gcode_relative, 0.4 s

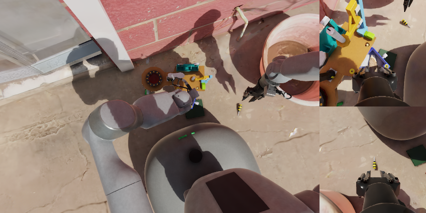R 249 -379 84, -29 16 -94, 50 87 -1, 37. L 360 -66 85, 6 -24 -97, -98 -22 0, 29. Camera 312 99 1142, 5 -2 -100, -32 -95 0

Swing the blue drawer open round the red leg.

T1 G91 G1 X0.0 Y0.0 Z0.0 A0.0 B0.0 C0.0 S37.5
T2 G91 G1 X0.1 Y-1.0 Z0.2 A0.0 B0.0 C0.0 S44.3
